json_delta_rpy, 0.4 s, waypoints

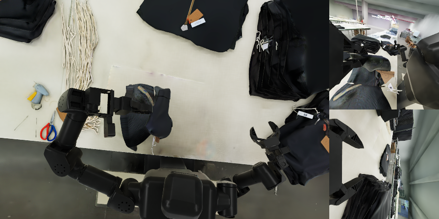R 367 -441 200, 90 36 -26, 38 -92 2, 94. L 387 151 435, -5 -84 -55, -26 54 -80, 10. Camera 371 90 1232, 3 0 -100, 7 -100 1

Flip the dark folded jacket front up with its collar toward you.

{"left": {"position": {"x": 14.4, "y": -110.3, "z": -108.5}, "rotation": {"roll": 7.7, "pitch": 0.2, "yaw": -9.8}, "grip": 0.00}}
